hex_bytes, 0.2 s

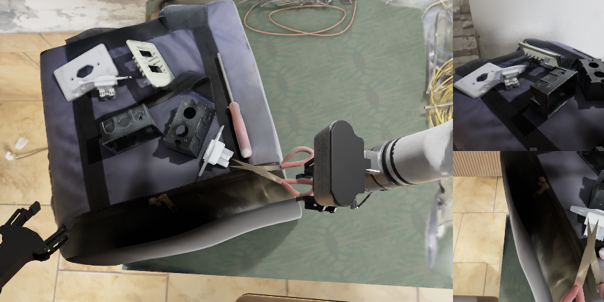R 1 756 141, -56 83 2, 3 0 100, 31. L -414 729 98, 34 58 74, 91 0 -42, 62. Camera 1202, -16 95 26, 99 16 0

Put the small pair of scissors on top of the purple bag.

8D480887E8058087F2FFF800800800800800800000
